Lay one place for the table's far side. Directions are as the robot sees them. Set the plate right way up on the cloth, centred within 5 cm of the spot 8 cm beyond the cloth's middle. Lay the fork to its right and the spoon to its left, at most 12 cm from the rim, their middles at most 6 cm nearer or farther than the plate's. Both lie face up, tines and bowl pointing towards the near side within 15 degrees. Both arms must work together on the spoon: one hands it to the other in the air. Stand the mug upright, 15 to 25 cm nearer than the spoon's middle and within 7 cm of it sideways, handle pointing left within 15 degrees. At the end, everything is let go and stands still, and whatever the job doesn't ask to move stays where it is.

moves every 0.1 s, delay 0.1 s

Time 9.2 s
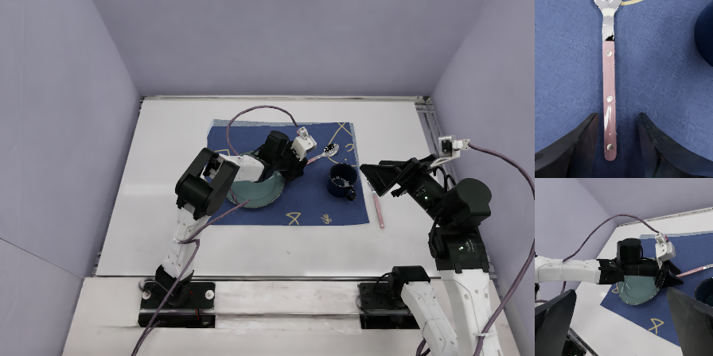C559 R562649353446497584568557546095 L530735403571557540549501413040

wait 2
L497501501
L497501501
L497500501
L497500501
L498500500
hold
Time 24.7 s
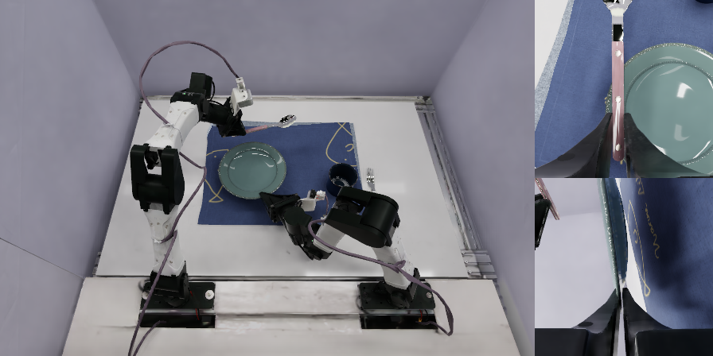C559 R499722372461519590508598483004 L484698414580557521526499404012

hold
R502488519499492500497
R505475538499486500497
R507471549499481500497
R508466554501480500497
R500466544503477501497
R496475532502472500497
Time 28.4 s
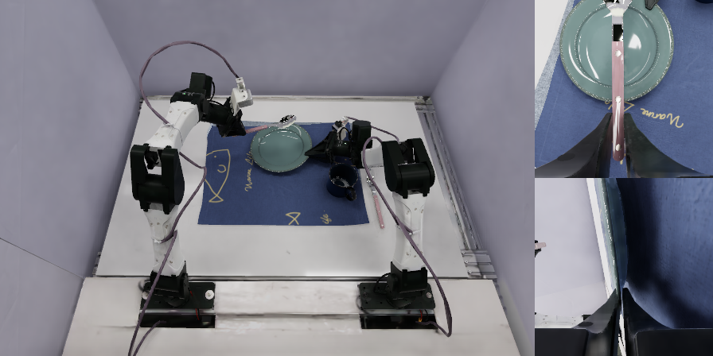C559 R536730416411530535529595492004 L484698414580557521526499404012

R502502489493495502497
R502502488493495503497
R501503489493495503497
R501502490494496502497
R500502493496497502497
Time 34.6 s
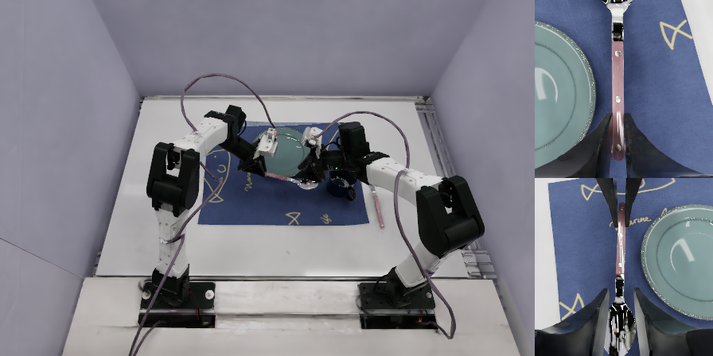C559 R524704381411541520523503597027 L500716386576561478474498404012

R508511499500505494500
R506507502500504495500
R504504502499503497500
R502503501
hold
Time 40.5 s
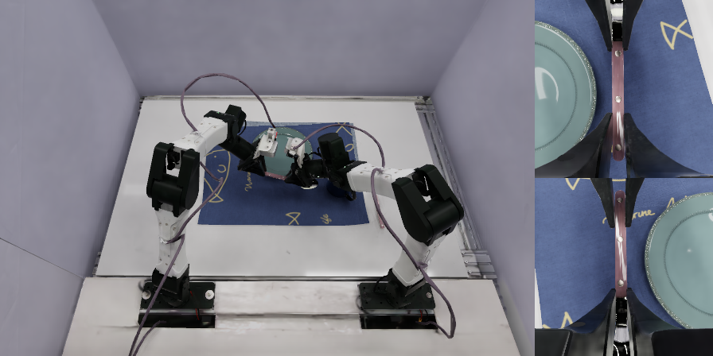C559 R515717382415547523527502596012 L500716386576562479474498403013

L500500499500500500535
hold
hold
hold
hold
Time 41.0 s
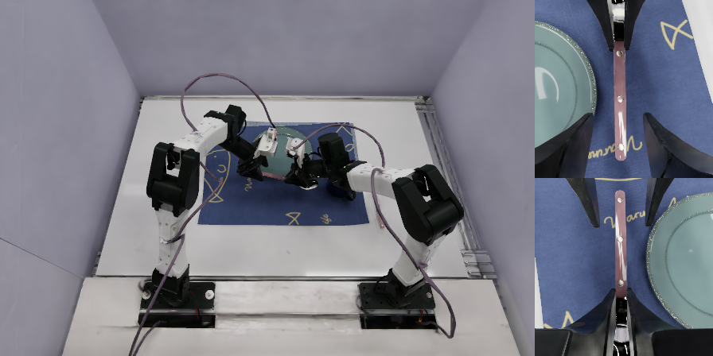C559 R515717382414547522526502596012 L500716386576562479474498403050

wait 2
L490489501
L480478503
L471468505499499500500
R491503507498508497490 L467463501499494499500
R482505513496515494490 L467465490497489498500
R474507520494523492490 L474470477495484497500
R473509523493528490490 L480474470494479496500
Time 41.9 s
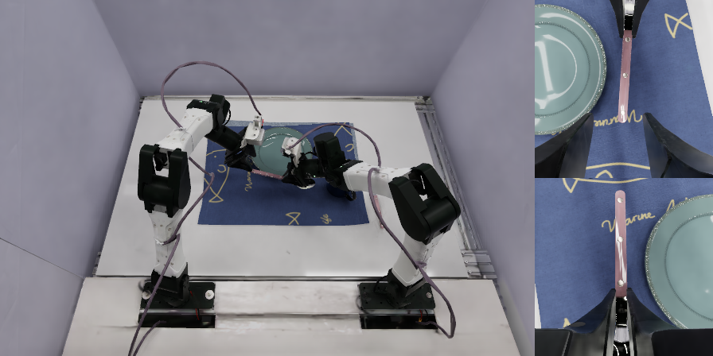C559 R511717383416548525529502596012 L490706388577562486482500402050

R477510527493533490490 L485478471494476494500
R481512529493536490490 L487480477495473493500
R483512530494538492490 L487481483496472492500
R483512529496538493490 L486482485496471491500
R484511529498539494490 L486483486496471491500
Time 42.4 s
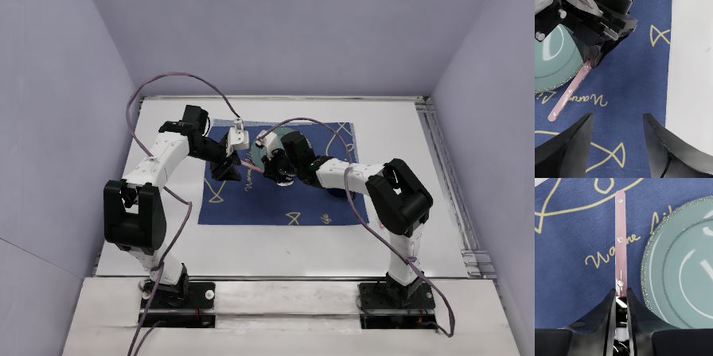C559 R497720391431558544555503583012 L482697375581558506512495401050

R484509530500539495490 L485483487496471491500
R484507530502539497490 L485484487497471492500
R485506530503539498490 L483485488497470493500
R486506529505539500490 L481487487497470494500
R487505528507539501490 L480487488497470494500
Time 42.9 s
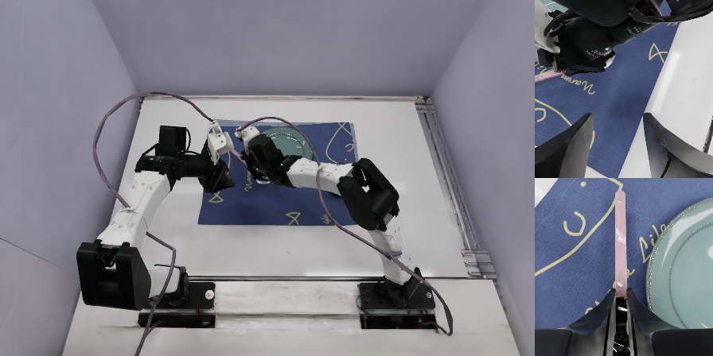C559 R485725399453561564581500559012 L476688365580550533543490410050

R487505528509539502490 L479488488497469494500
R488504527510538503490 L479490488497469494500
R497501521508530502490 L484496496496476495500
R503502517508527502490 L484498498497478496500
R507501514507524501490 L484501500496479496500
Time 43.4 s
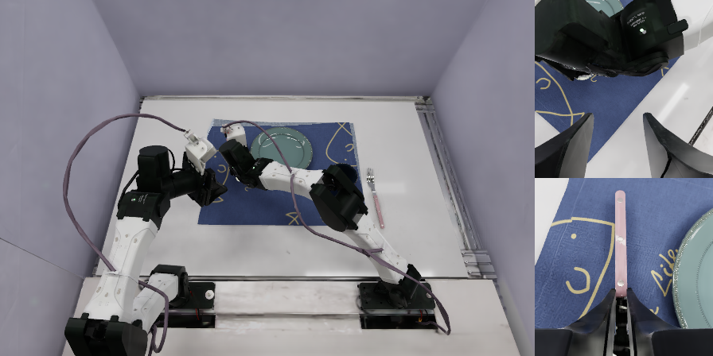C559 R475729407474554580595499531012 L471680357570543557567487427050

R504499516508522502490 L483502498497479497500
R505500511507518501490 L486501500498484498500
R508504505505514500490 L488501501498486499500
R510505503504512499490 L489506502496487499500
R509503504504510500490 L489508501495487499500
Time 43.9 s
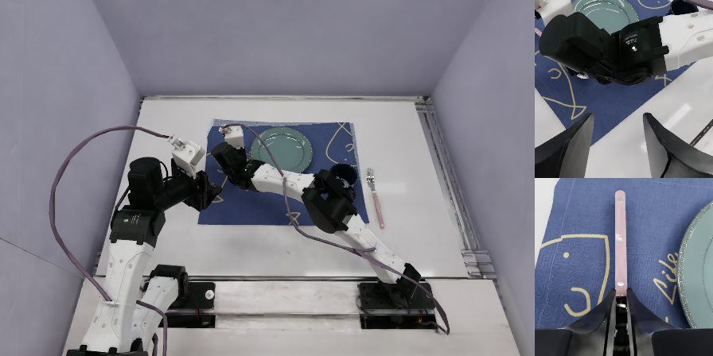C559 R473731411485550585598500518012 L467676354561539569578484440050

R508503505504509500490 L489507500496488499500
R507503504504509500490 L490505500497489499500
R506503504504509501490 L491506500497489500500
R506502505505509501490 L492508502497490500500
R506498504505508501490 L494508503497492500500
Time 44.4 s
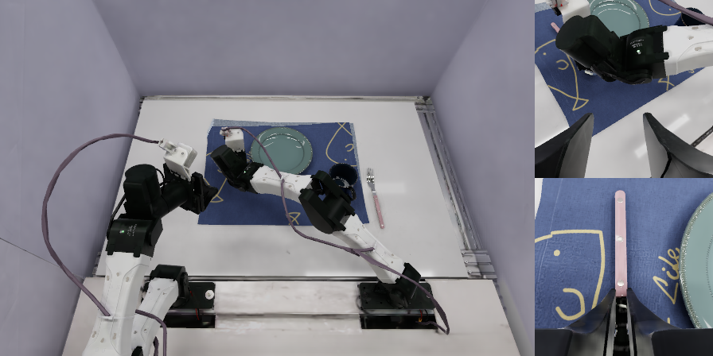C559 R474735411487551585599498515012 L464674351554538575584481449050

R506495504505508501490 L495510506497494501500
R506496504504507501490 L496510507497496501500
R506496504504507501490 L497511508497497502500
R506496504504507501490 L497510507497498501500
R505496503504507501490 L498509507498498501500
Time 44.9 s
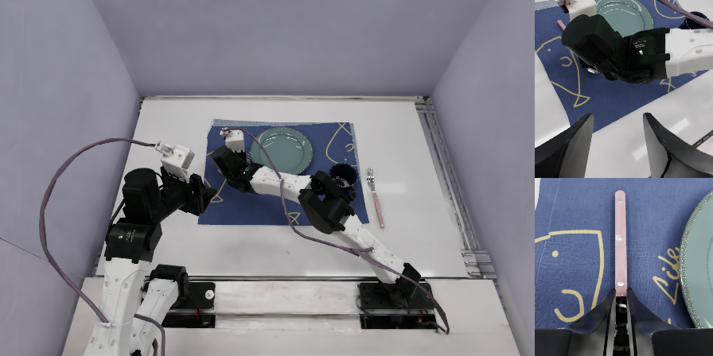C559 R474735411489550586599499514012 L463675351550539577586480453050

R504496503503506501490 L499505506
R503497502502504500490 L499500504
R502497501 L500495503
R501497501 L500494502
R500498501 L500495501
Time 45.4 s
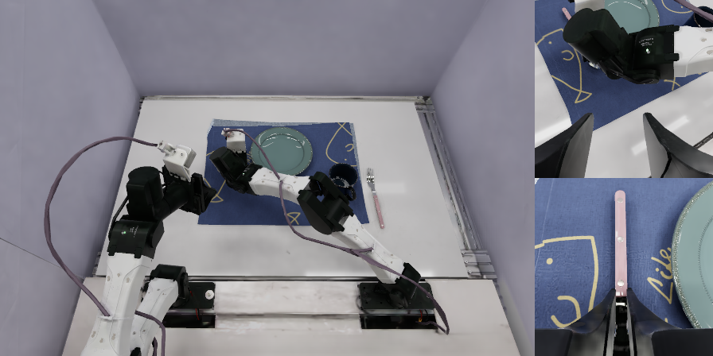C559 R475734412493547588600499508012 L463678352549541577587480456050

L501497500
L501497500
R501502499 L500498499
R502503498
R502503498
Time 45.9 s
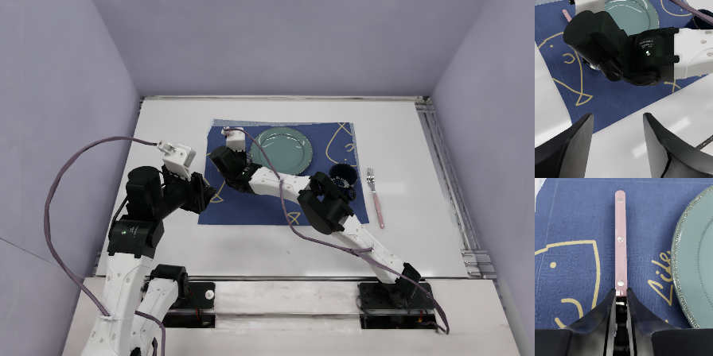C559 R475733412493546588600500508012 L463677353549540577587480455050

R502503498
R502503498
R502503499
R501503499
R501503499
R501502499
R501502499
R501502499
R500502499
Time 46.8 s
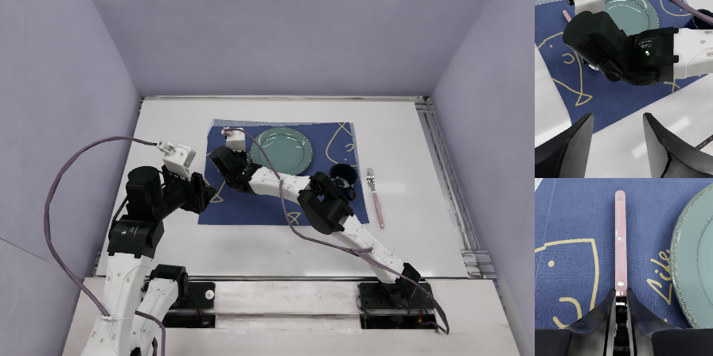C559 R475734412494547588600499508012 L463677353549540577587480455050

hold
hold
hold
R499499500500499501526 L493502503499499502509
R500499501501499501526 L486504505498497504509
R500499501501500501523 L480505508498496506506
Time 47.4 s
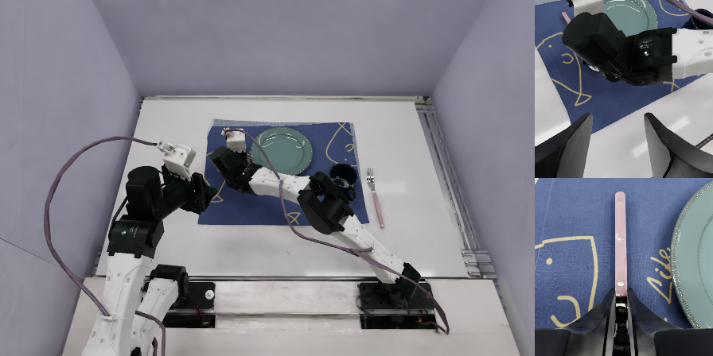C559 R475734411493547588600499508024 L462677353549540577587480455055

R499496501 L478505509498496507500
R501481501500499499500 L478505509499496507500
R502466500 L478504508499497507500
R508460499498496494500 L478503508499497507500
R514454498496494491500 L478503509499497507500
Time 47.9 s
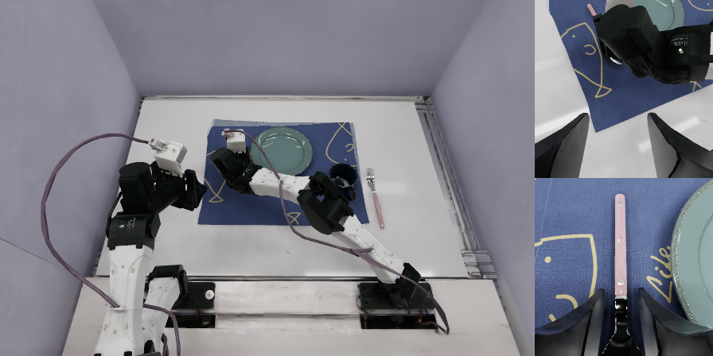C559 R476735411493548587600497509036 L454680356540546579592485463059

R520452499494490488500 L479504509499497507500
R525455498493488485500 L478504508499497507500
R532462499491486482500 L485501506500499506500
R538472498489485480500 L491498504501500504500
R540482495487483479500 L498496501501501503500
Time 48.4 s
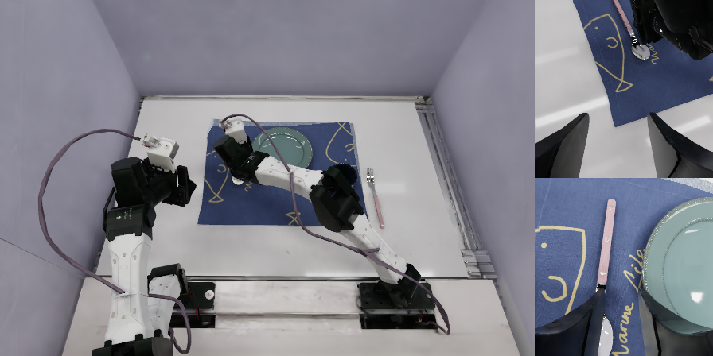C559 R481723409491556582596484522036 L446683359532551580594490469059

R541486491486482478500 L499495500
R541487489485481479500 L499495500
R540485489485480481500 L499495501
R541483489485479483500 L499496501
R542482489485478484500
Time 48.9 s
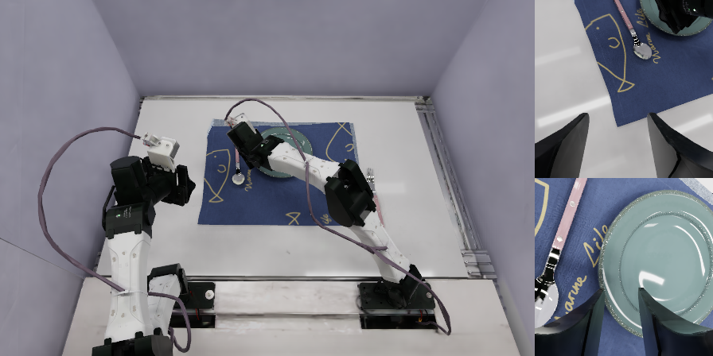C559 R494720408490571569584468545036 L446682359532551580594491468059

R543483488485477485500
R542484488484476486500
R543486486484475488500
R543487486483474490500
R544487485483474492500
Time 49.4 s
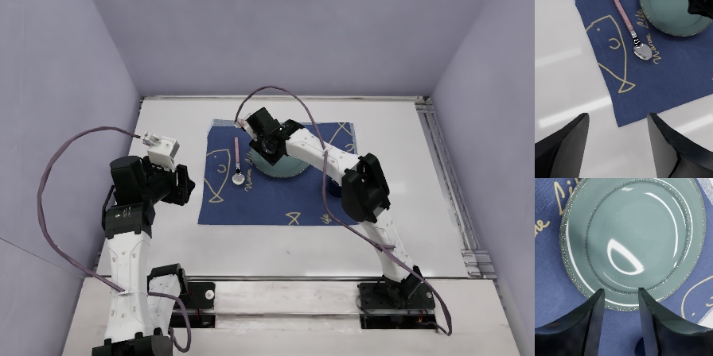C559 R509717405487584552564466569036 L446682359532551580594492468059

R544486485484473495500
R544488483484472497500
R544489481484471499500
R543489482484471502500
R543491481485471505500
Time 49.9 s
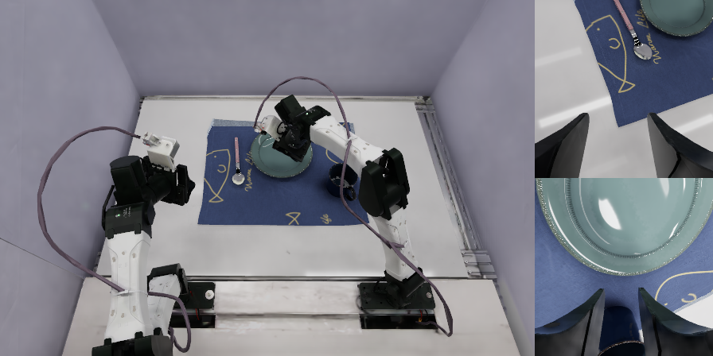C559 R526714403481593532539478589036 L446682360532551580594492468059

R544492480485471508500
R544493479486470510500
R539492479488472513500
R533493479490474514500
R525493479492478514500
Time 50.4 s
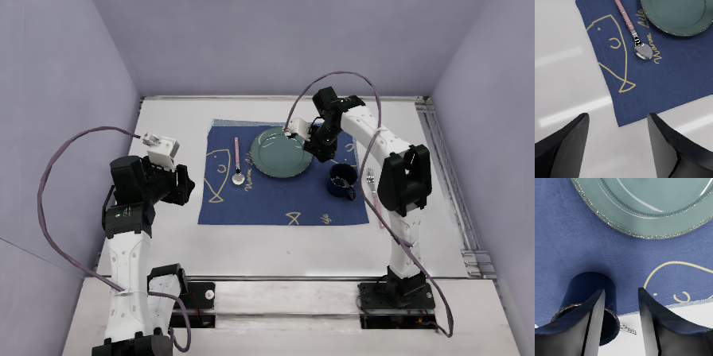C559 R545714400468594511514494599036 L445682360531551580594492468059

R512493481494483512500
R508492483495486511500
R506492484496488511500
R508491484496490510500
R510492485495492509500
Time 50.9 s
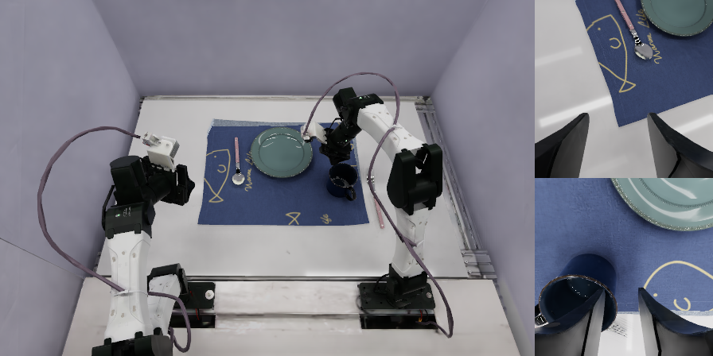C559 R552714398458591500497498600036 L445682360531551580594492468059

R509491486496493509500
R506491486496494509500
R506492486496494509500
R506492486495495508500
R504491486495496507500
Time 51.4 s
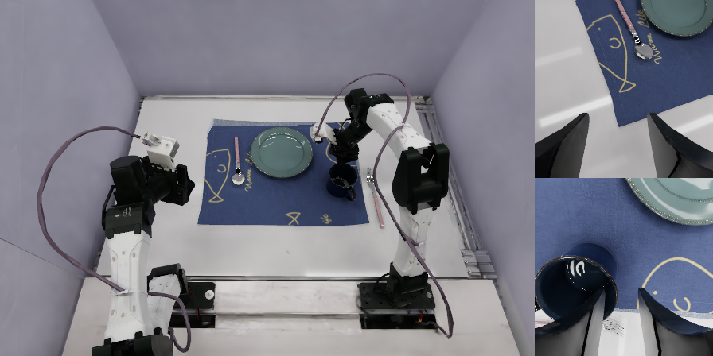C559 R556714397453588497490498599036 L445682360531551580594492468059

R501491486495497506500
R498491488496498506500
R497492489496499505500
R497492490496500505500
R497492490496500505500
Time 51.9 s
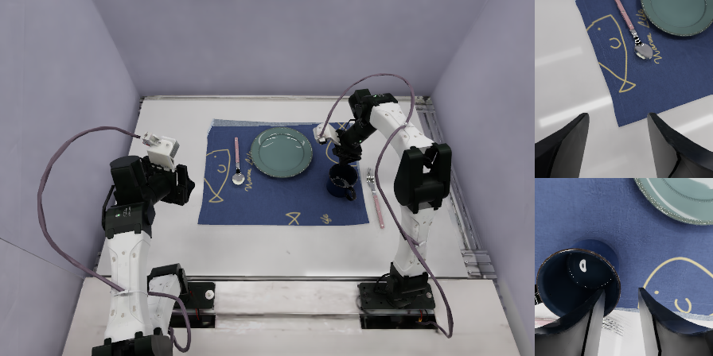C559 R558714396451587495487499599036 L445682360531551580594492468059

R498492491497500504500
R499493494498500503500
R499494496
R499497498
hold
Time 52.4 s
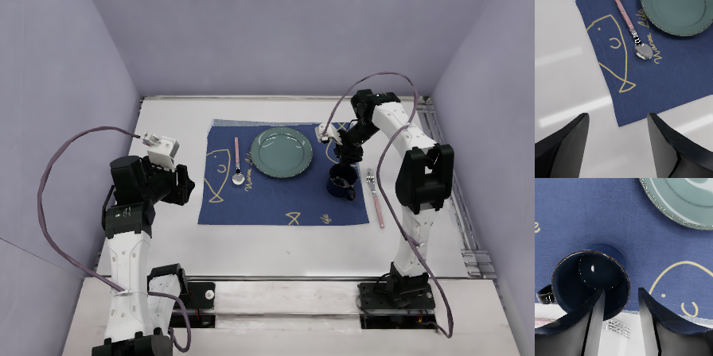C559 R557712394447585492487501599036 L445682360531551580594492468059

hold
R500502502
R500502502
R500502502
R500502502
R500502502
R500502502
R500501501
R501502501
hold
R502507503
R505512506
R505518507
R506524507
R504529505
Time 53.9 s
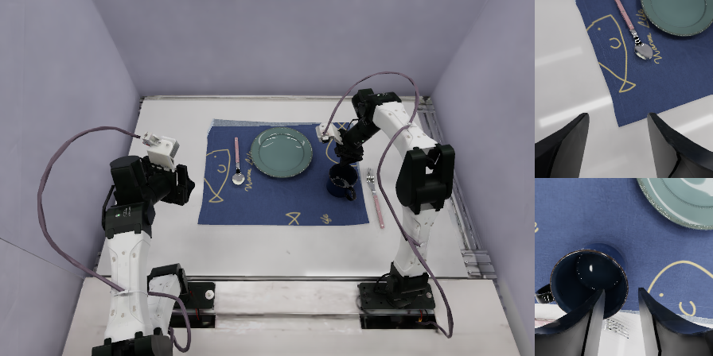C559 R557711395447585494487500599036 L445682360531551580594492468059

R503532501497500498500
R502530500497500498500
R502524500
R502522500
R502522499
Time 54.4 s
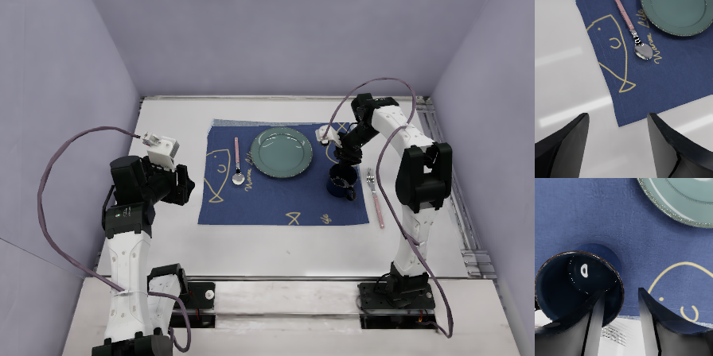C559 R558717396447585494487499599036 L445682360531551580594492468059

R502524498497500499500
R503525498497500498500
R502523498497500498500
R502520498497500499500
R502518498497500499500
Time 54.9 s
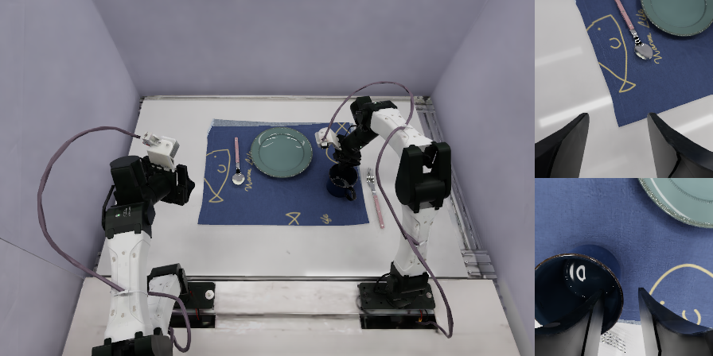C559 R558720396447585494488499599036 L445682360531551580594492468059

R502516497497500498500
R503516497496500498500
R503515497496500498500
R503515496496500498500
R503513497497500499500
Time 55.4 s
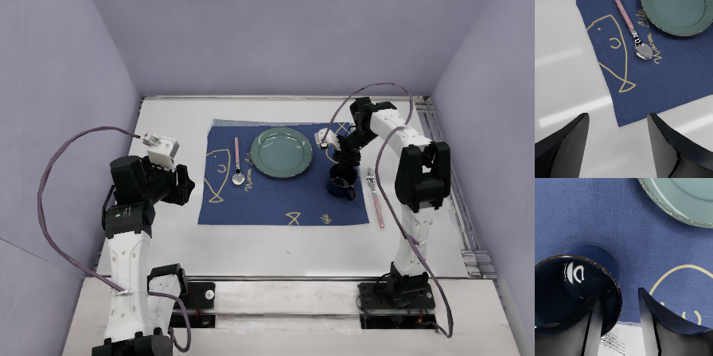C559 R558721396447585494488499599036 L445682360531551580594492468059

R502508497
R502503500
R502500501
hold
hold
